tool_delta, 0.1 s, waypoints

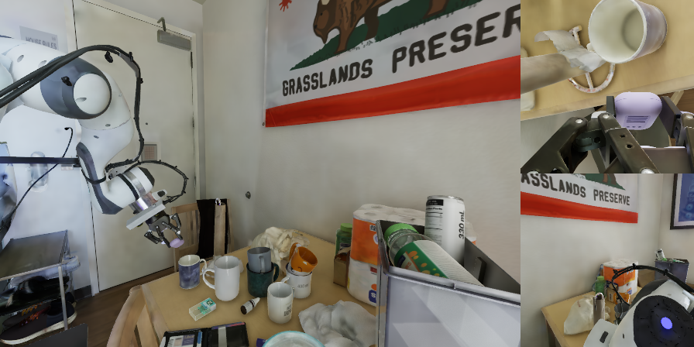R -337 372 797, 51 85 13, -81 53 -24, 45. Camera 517, 0 12 99, 100 -1 0

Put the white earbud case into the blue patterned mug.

R517482490498507471460
